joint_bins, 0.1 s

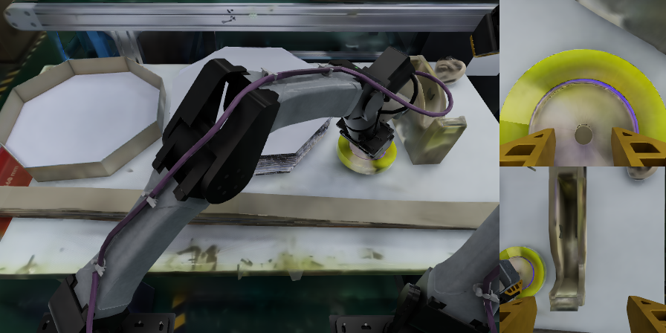R joints -30 107 116 -76 -15 -29, 390 -401 251, 46 4 -89, 5 -100 -1, 59. L joints -52 142 121 -37 0 0, 374 -245 42, 32 -42 -85, -79 -62 0, 33. Camera -81 0 551, 61 1 -80, 1 -100 0

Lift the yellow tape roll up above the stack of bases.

128 128 128 128 128 128 158 128 128 128 128 128 128 90
